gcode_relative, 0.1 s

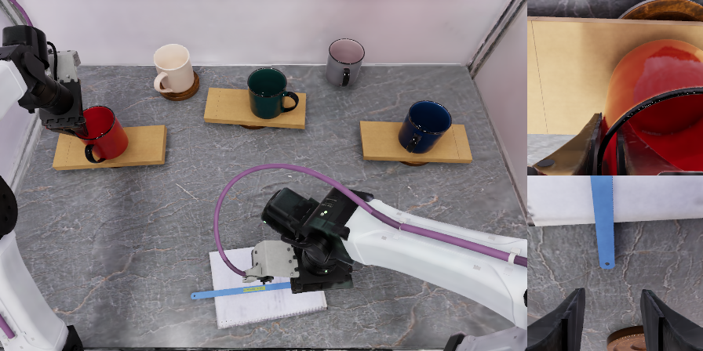R 171 -128 59, 0 -2 -100, 100 9 0, 36. L 468 392 90, 39 4 -92, 11 -99 0, 7. Camera 1 -5 718, 49 0 -87, 0 -100 -1

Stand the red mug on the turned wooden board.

T1 G91 G1 X15.0 Y-13.9 Z6.5 A1.0 B-0.5 C-5.4 S35.6
T2 G91 G1 X0.9 Y0.8 Z-1.2 A0.5 B0.0 C0.0 S20.9
